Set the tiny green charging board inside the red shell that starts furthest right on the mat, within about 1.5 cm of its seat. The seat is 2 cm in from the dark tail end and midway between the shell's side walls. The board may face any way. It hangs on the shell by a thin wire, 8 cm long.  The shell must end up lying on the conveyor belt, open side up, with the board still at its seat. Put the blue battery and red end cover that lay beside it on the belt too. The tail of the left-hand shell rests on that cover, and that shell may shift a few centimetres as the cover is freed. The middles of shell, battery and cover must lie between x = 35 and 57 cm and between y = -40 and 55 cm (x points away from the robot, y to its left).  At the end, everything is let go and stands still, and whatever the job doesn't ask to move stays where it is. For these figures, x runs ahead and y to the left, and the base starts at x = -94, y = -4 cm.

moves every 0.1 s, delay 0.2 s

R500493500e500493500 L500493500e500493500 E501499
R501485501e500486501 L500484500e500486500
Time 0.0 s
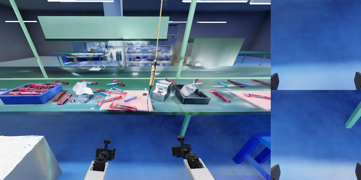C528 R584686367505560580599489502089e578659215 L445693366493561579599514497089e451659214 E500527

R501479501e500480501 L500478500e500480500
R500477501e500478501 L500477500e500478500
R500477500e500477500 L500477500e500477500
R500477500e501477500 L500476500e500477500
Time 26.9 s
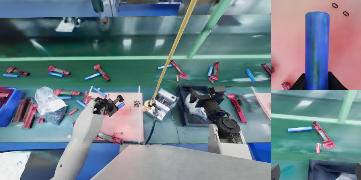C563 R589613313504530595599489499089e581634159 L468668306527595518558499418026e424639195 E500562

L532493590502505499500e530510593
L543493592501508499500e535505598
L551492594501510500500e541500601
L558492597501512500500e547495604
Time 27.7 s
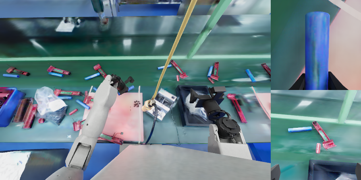C563 R589613313504530595599489499089e581634159 L486669344530594515548498412026e440643235 E500562

L579487608502515500500e568458610
L577490603502515500500e567453603
L574493597502515500500e565448597
L564504581501512499500e557453580
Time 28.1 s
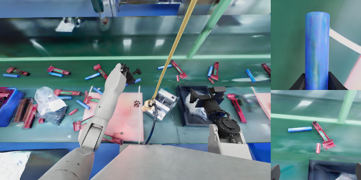C563 R589613313504530595599489499089e581634159 L499670364531594512540498408026e453637256 E500562

L555514565501510499500e549459564
L540523544501507499500e537469543
L525528524500504499500e524481524
L511519507
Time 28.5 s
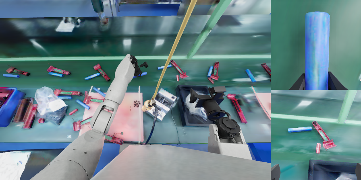C563 R589613313504530595599489499089e581634159 L511674382531594510532500405026e464630271 E500562

L501513498
L499508500
L500506501
L502501501
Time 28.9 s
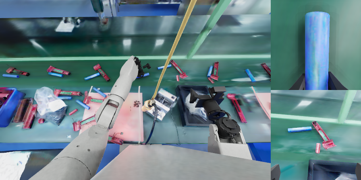C563 R589613313504530595599489499089e581634159 L516683385532595508529499404026e469626276 E500562

L503499501
L503498501501501500519e497498502
L502497501500501500519e496498502
L500497501500500500514
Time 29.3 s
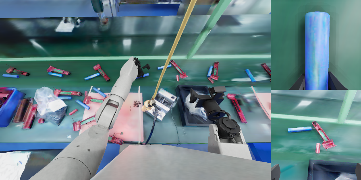C563 R589613313504530595599489499089e581634159 L516684385532594509529499404031e469626276 E500562

L498497503
hold
hold
hold
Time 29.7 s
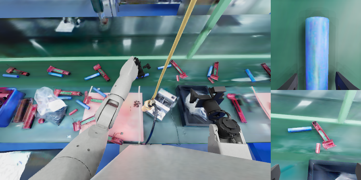C563 R589613313504530595599489499089e581634159 L517683386533594509529499404044e469626276 E500562

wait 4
L499491500
L500483500
L499468499
L498457497
L491460486501503499495
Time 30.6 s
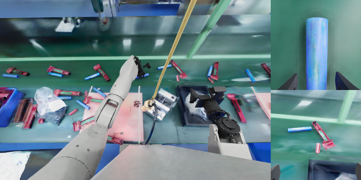C563 R589613313504530595599489499089e581634159 L517678385533594509529499404044e466626276 E500562

L484469476502505498495
L474487457501508497490
L468502442499510497492e447522457
L465509433498511496494e440520451
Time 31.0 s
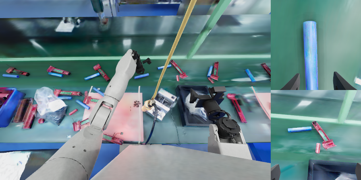C563 R589613313504530595599489499089e581634159 L513662378536593510523502403036e456629271 E500562

L461507432500511497500e437515448
L461503429500512496500e437510445
L461504428500512496500e438504444
L460504428500512496500e438499443
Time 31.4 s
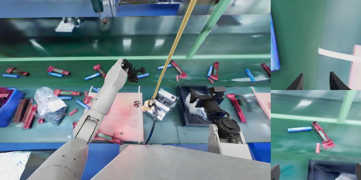C563 R589613313504530595599489499089e581634159 L501664354542591503508500400031e436635255 E500562

L460503428500512496500e439493443
L464503426500511497500e441487442
L468503425500511497500e444483441
L476503422499507498500e449480438
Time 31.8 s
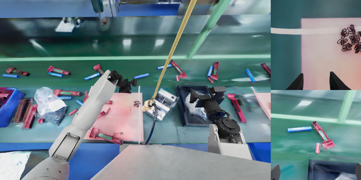C563 R589613313504530595599489499089e581634159 L488664329548588496493499400031e416634236 E500562

L481503420499503500500e454477435
L486502416e459474431
L490501410e462470426
L492502414e467469429
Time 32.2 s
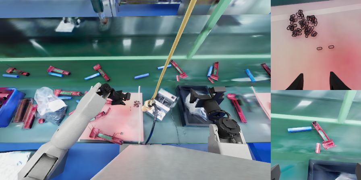C563 R589613313504530595599489499089e581634159 L482665309549587494487500401031e401629219 E500562

L493501424e472470438
L494501426e474468440
L495500433e478469447
L495506436e481469448
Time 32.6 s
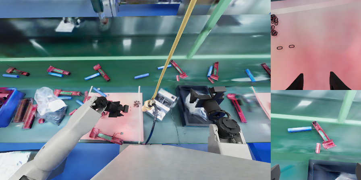C563 R589613313504530595599489499089e580634159 L479665288549587494487501401031e393622201 E500562

L496507448e486474458
L496511449e488474459
L497509460e492479468
L498517468e496485475
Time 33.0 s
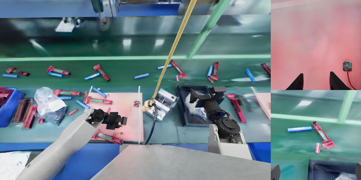C563 R589613313504530595599489499089e580634159 L478667273549587494488500401031e388615189 E500562

L499524475
L499523486
L498520492
L500510498
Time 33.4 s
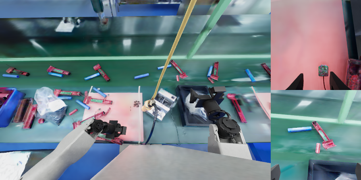C563 R589613313504530595599489499089e580634159 L477673263549587493487500401031e386610180 E500562

L500503501
hold
hold
hold
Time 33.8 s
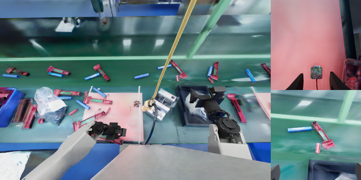C563 R589613313504530595599489499089e580634159 L477677261549587492487499401031e387610179 E500562

L501505500
L501510499
L501512498500500499500
L501511498
L501509499
L501507498
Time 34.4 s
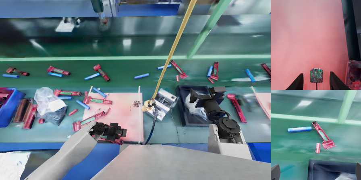C563 R589613313504530595599489499089e580634159 L477681261549587493487500401031e388611178 E500562

L501505500
L500504500
L500503500
L500503500
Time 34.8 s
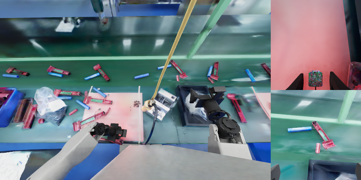C563 R589613313504530595599489499089e580634159 L477683260550586493487499401030e389612178 E500562

L500503500
L500503500
L500503500
L500503500
L500503500
L500503500
L500503500
L500503500
L500503500
L500503500
L500503500
L500502500
L500501500
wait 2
L500502500500499500495
L500502500500499500495
L500501499500499500495
L500501498500500500495
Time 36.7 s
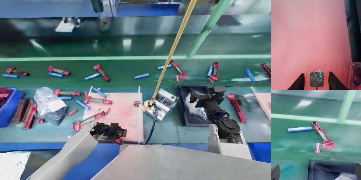C563 R589613313504530595599489499089e580634159 L477683261550586493487500401025e389612178 E500562

L500501498500500500495
L499501497499500500495
L499500497499500500495
L499500498499500500495
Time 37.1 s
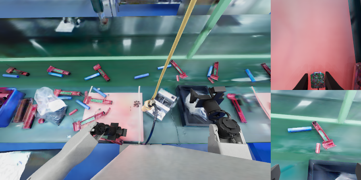C563 R589613313504530595599489499089e580634159 L477683262550586495488501401019e389612178 E500562

L499500497499500500495
L500500497
L500500497
L500500498499500500509
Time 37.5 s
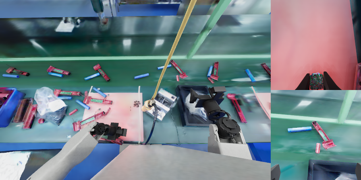C563 R589613313504530595599489499089e580634159 L477683262551586496488502401016e389612178 E500562

L500500498
L500500498
L500500498
L500500498
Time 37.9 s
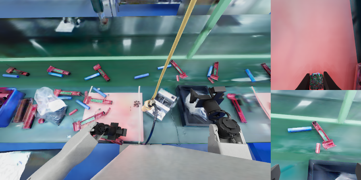C563 R589613313504530595599489499089e580634159 L477683262551586495488502401016e389612177 E500562

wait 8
L499492498
L500484498
L499475497
L499467502503501500500
L497472493504506499500
L495481481504511499500
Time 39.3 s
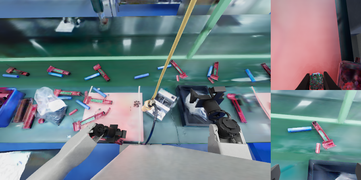C563 R589613313504530595599489499089e580634159 L476679258549587491487497401016e387608176 E500562

L495491479503510499500
L495496484503507500500
L499501497503504499500
L502504505504501499500e495497507
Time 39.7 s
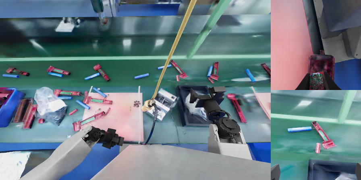C563 R589613313504530595599489499089e580634159 L473676249548586485476496403016e381602175 E500562

L503501510504500499500e496499508
L501496512504500499500
L501492514505500499500
L502492512504500499500
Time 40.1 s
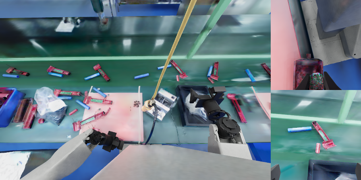C563 R589613313504530595599489499089e580634159 L473679246548586484474497404016e380600176 E500562

L502493511504500499500
L503493512504499499500
L501494508
L502495505
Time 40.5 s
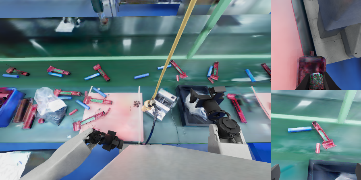C563 R589613313504530595599489499089e580634159 L473679247548587485474498403016e380600176 E500562

L501497502
L501498501
hold
hold
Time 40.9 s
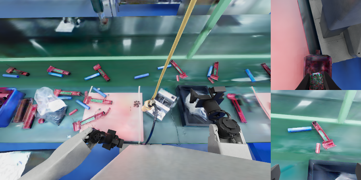C563 R589613313504530595599489499089e580634159 L473678249548587487474499403016e380600176 E500562

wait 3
L503500498
L506501496500501500500
L505504497
L503506499
L499504501
L498503501e498499503
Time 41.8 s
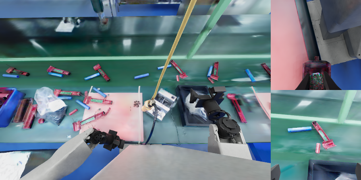C563 R589613313504530595599489499089e580634159 L475678248549586486474500404016e380601177 E500562

L499501501500500501514
hold
L498501500
L498501499500500501495
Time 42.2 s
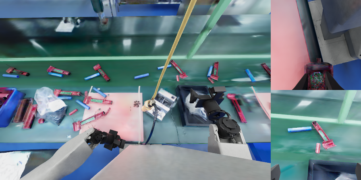C563 R589613313504530595599489499089e580634159 L476679249549586487474500404028e380601177 E500562

L499500499500500500495
L499500499500500500495
hold
hold
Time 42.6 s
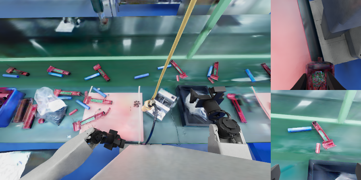C563 R589613313504530595599489499089e580634159 L476679249549586487474500404024e380601177 E500562

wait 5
L497492501
L494485502
L491480502
L491477501
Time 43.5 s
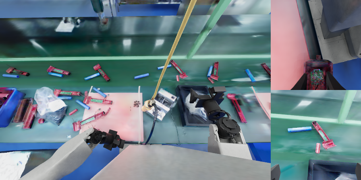C563 R589613313504530595599489499089e580634159 L474678249548587487474500403023e379599178 E500562

L483481502500501502533e480474511
L475486504500501504533e477468514
L465490507501501506521
L461492509501500506500
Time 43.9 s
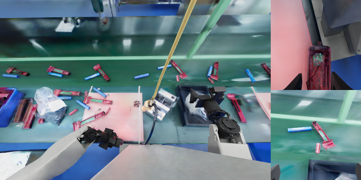C563 R589613313504530595599489499089e580634159 L467671251546588487473500404051e373591180 E500562

L472495502500501504500
L483498497
L493499496
L498500497
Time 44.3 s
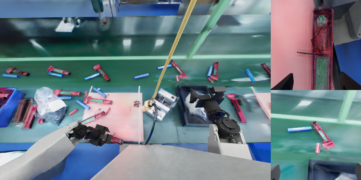C563 R589613313504530595599489499089e580634159 L456668255541591490473501404055e367582183 E500562

hold
L501498501
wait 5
L497505501500500503500
L493512502501499505500
L488521504502499507500
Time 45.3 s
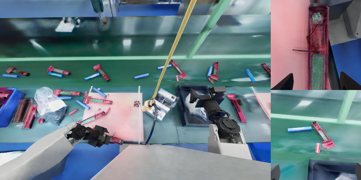C563 R589613313504530595599489499089e580634159 L455668254541591488473500404055e367580183 E500562

L486526504502499508500
L491523503501499505500
L496518505
L499513504e500503507
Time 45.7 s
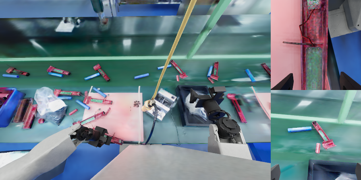C563 R589613313504530595599489499089e580634159 L451678253533594489473498404055e367583184 E500562

L499510503e498500509
L498504502
L497500503
L499499502500500501495
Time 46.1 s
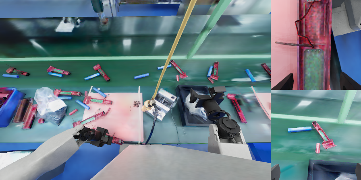C563 R589613313504530595599489499089e580634159 L451682254533594490474499404055e368585186 E500562

L499499500500500501495
L499499502501500500490
L499500500500500500490
L500500499500500500490
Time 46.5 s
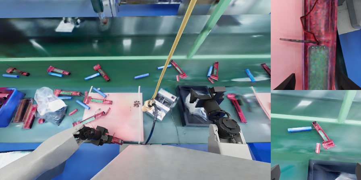C563 R589613313504530595599489499089e580634159 L451682255533594491474500404048e367585186 E500562

L500499500500500501490
L500499500500500500490
L500499501500500500490
L500499499500500500491
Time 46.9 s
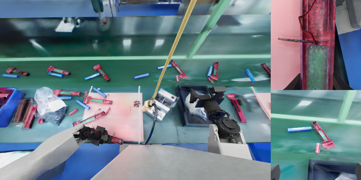C563 R589613313504530595599489499089e580634159 L451682255532594491474499403033e367585186 E500562

L500499500500500500495
L500499500500500500495
L500499500500500500495
L500499500500500500505
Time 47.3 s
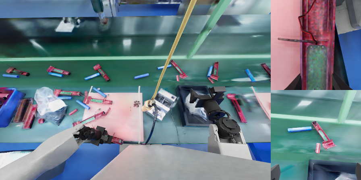C563 R589613313504530595599489499089e580634159 L451682255532594491474499403033e367584186 E500562

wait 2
L500491500
L500483500
L500470502
L502461502e483467518
L503467514e487479524
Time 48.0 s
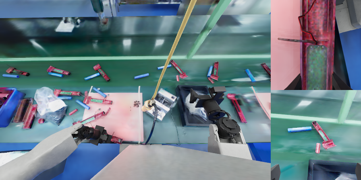C563 R589613313504530595599489499089e580634159 L450676256532594492475500403033e365581188 E500562

L503478524
L504488549
L502492555e511536524
L503494556e513540523
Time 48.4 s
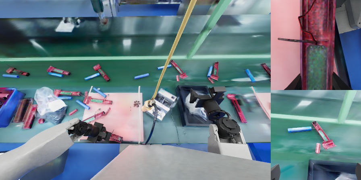C563 R589613313504530595599489499089e580634159 L451668261532594490473499404033e363577194 E500562

L504495550e513537521
L504495553e515539523
L505495556e517541526
L505495549e516535523
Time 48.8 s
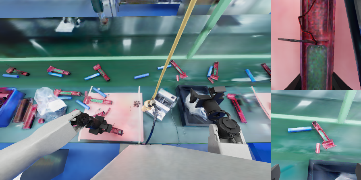C563 R589613313504530595599489499089e580634159 L452667271532594490474499404033e365585199 E500562

L505495552e517536526
L505495554e519537529
L505495557e521537532
L505495557e522535534
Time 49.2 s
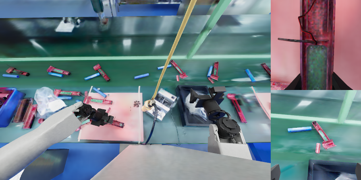C563 R589613313504530595599489499089e580634159 L453667283532594490474498403033e369594205 E500562

L507495570e528540545
L509495583e534542558
L512495595e540542570
L519495605502498499500e546541581
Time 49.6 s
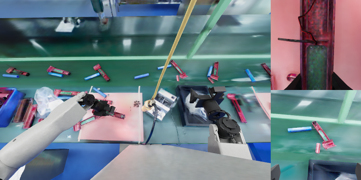C563 R589613313504530595599489499089e580634159 L454667298532594490475498403033e375604214 E500562

L527494614502496499500e553538590
L538493621501491499500e561536598
L549492627501487499500e568533604
L560491631501484500500e576529609
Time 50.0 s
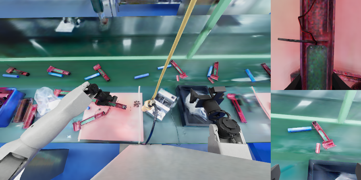C563 R589613313504530595599489499089e580634159 L456668315532594491477499403033e384612227 E500562

L569490635501481500500e583523613
L577488637501480500500e590517615
L582487639501478500500e596510616
L587486639501478500500e602502615
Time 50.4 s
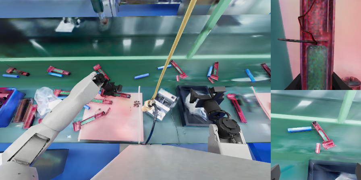C563 R589613313504530595599489499089e580634159 L463669334533594495486499401033e394618241 E500562

L590485639501477500500e608494614
L592484637501477500500e613486610
L592484635501477500500e619478606
L590486628501478500500e620470599
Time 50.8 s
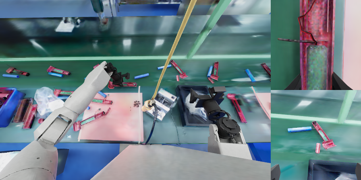C563 R589613313504530595599489499089e581634159 L476670358534594499501498400033e411621260 E500562

L588488621501478500500e623461593
L579499604500481501500e615460580
L571508588500484501500e608460568
L558519565500488501500e592466552
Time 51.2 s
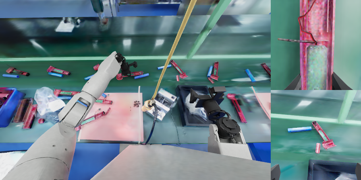C563 R589613313504530595599489499089e581634159 L492670386534594506519499402033e434617280 E500562

L546529544500492501500e576473537
L534528526499496500500e556480524
L522522511e536487513
L511511502
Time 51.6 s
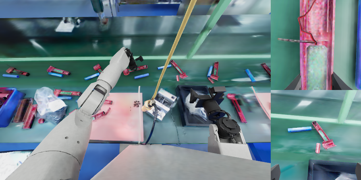C563 R589613313504530595599489499089e581634159 L502676400532594510529500404033e452612291 E500562

L501505502
L498503501
hold
L501498501
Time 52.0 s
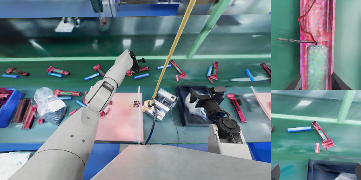C562 R589616313504530595599489499089e580637159 L505686401532594509530499404033e460612293 E500562

L501498501
L501498501
L502498501
L501497501
L501498501
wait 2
